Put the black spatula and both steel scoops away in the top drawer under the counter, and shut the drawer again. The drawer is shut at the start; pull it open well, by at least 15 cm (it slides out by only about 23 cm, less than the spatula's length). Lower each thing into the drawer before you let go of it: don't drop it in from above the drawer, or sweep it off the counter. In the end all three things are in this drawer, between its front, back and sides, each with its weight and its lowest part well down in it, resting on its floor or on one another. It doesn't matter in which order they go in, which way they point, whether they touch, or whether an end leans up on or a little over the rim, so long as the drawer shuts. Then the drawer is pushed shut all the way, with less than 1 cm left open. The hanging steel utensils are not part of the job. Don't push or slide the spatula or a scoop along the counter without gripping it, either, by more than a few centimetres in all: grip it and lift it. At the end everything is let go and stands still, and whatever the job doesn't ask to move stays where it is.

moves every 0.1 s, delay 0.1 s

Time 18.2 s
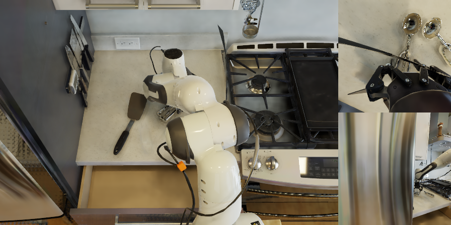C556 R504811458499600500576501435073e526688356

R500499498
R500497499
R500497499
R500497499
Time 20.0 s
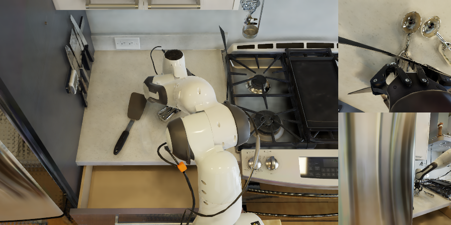C556 R505811457499600501576502435044e526687355

R500501500500500500460
R500501500500500500460
R500501500500500500460
R500501500500500500460
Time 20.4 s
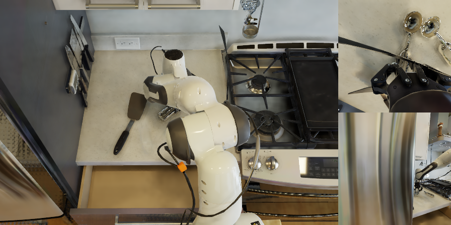C556 R505811457499600501576502435041e526687355

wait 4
R500489500
R500477500
R495460494
R491446487499501500490
R478448469499510500490
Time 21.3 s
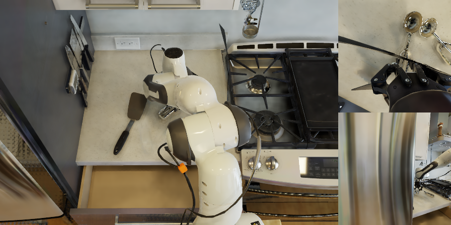C556 R504806457498600501576502434041e527685353

R468455453499518499490
R459472437499522499490
R454484428499524498490
R455491425500524498490
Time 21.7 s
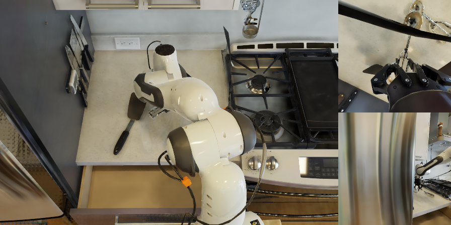C556 R493795446497600500563502423041e527679342

R457493427501525498490
R458493429502525498490
R459493431503525498490
R459492433503525498490
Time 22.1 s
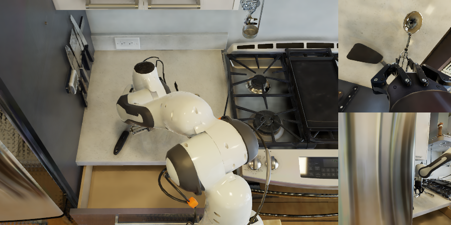C556 R477795423498600498541499409041e526673331

R458492434503525498490
R458492435503525498490
R457492436503526498490
R456492437504526498490
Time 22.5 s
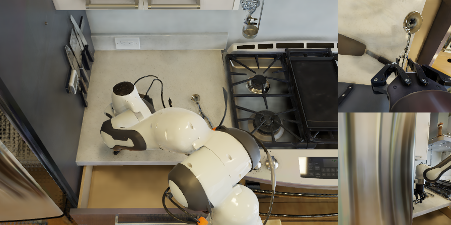C556 R462795401499600498516498401041e526670321

R456492438504525499490
R459492444504523499490
R462492450503521499490
R470492463503517500490
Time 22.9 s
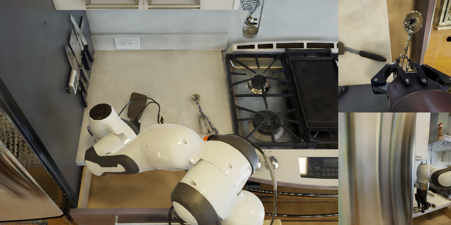C556 R448795380500600499491499400041e526669315

R476493473503514500490
R486493488503509500490
R493494497502505500490
R497494504502502500490
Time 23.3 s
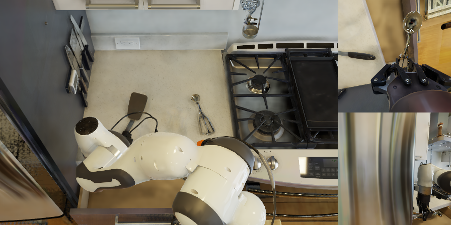C556 R441795370500600499478499403041e525669312

R498494505
R498493505
R498494505
R498494505
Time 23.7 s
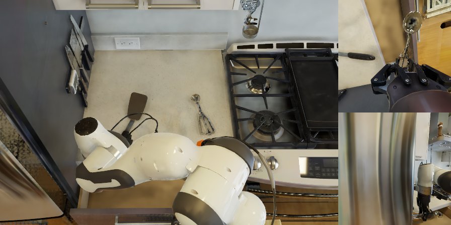C556 R441795370500600500476500403041e526669312

R498495504
R498496503
R498498501
hold
